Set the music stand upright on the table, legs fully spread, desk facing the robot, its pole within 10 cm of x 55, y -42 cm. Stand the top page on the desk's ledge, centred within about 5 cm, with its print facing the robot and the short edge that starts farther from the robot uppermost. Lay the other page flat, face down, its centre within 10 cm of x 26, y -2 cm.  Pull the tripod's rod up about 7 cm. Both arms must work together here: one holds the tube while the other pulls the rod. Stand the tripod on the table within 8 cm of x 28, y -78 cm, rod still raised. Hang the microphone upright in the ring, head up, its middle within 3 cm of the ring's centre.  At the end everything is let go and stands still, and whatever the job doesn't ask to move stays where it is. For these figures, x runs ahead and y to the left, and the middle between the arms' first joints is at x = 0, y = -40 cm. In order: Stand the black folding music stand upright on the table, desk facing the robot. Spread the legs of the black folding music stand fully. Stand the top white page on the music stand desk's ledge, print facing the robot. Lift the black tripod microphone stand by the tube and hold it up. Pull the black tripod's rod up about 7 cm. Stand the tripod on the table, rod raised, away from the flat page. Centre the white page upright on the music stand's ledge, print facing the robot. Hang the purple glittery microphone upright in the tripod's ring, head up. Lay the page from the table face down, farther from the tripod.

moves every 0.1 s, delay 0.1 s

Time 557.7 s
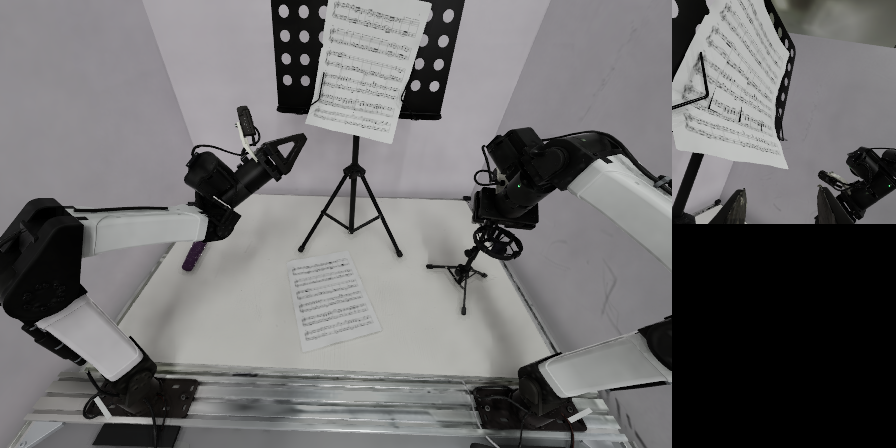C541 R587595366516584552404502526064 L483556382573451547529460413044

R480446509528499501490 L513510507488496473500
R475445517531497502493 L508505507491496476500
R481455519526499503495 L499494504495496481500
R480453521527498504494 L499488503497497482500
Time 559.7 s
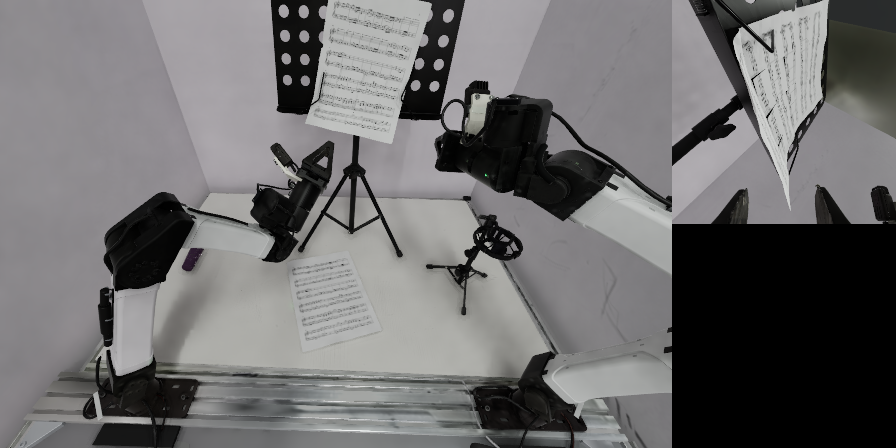C541 R552555382488516598401491490023 L495564391543437565510431428043

R460451522522492505500 L507500499499501493500
R469454515519494506500 L506500497499502494500
R470448513520493507494 L506500497499502494500
R470444512521493508494 L506499497499502493500
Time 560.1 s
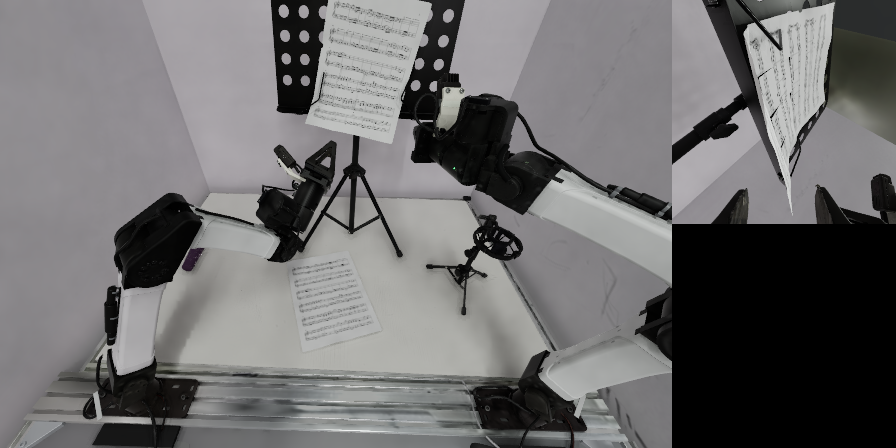C541 R543552390484506599401495484018 L496564392541437566508430429043

R464441516522492508500 L507499498499501493500
R471451512518493507500 L507500497499501494500
R469454511518493506495 L507501497499502494500
R469452510518493506495 L507501497499502494500
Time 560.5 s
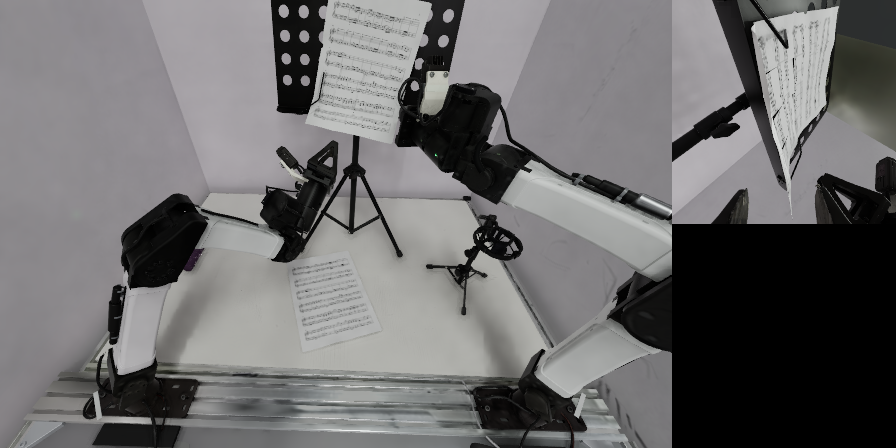C541 R534546396479495598402496479013 L497565393539437567505429430043

R465444513521492507500 L507500497499502493500
R471453509518493507500 L507500497499501495500
R472457508517493506500 L507501496499501495495
R476458505516493506500 L507500496499501495495
